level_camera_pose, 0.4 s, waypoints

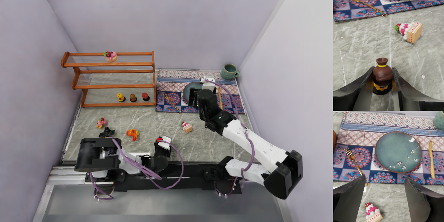R 177 609 458, 2 31 95, 100 -5 -1, 68. L 22 779 280, 37 16 91, 93 -4 -37, 31. Camera 859, 2 86 52, 100 -2 0
R544652364502531595600495499068 L505695320537516591593496463031

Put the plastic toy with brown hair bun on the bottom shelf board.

R544652364502532595600495500068 L472689347530519593595491471000
